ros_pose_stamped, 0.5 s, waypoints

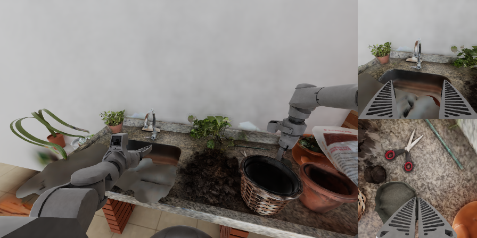R 330 -500 72, 3 -5 -100, 64 -77 6, 3. L 288 214 185, 92 -3 -40, -2 -100 1, 119. Base. Camera -237 23 608, 89 0 -46, 0 -100 1
right_pose: {position: {x: 0.3297, y: -0.4997, z: 0.0717}, orientation: {x: 0.940, y: 0.340, z: 0.008, w: 0.027}}
right_gripper: {position: 0.0027}
left_pose: {position: {x: 0.2878, y: 0.2139, z: 0.1854}, orientation: {x: 0.836, y: -0.005, z: 0.549, w: 0.012}}
left_gripper: {position: 0.1185}
base: {forward: 0.0000, left: 0.0000, turn_left: 0.000}

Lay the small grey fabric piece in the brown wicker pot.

right_pose: {position: {x: 0.3314, y: -0.4950, z: 0.1963}, orientation: {x: 0.920, y: 0.391, z: 0.010, w: 0.030}}
right_gripper: {position: 0.0000}
left_pose: {position: {x: 0.2878, y: 0.2138, z: 0.1854}, orientation: {x: 0.836, y: -0.005, z: 0.549, w: 0.013}}
left_gripper: {position: 0.1184}
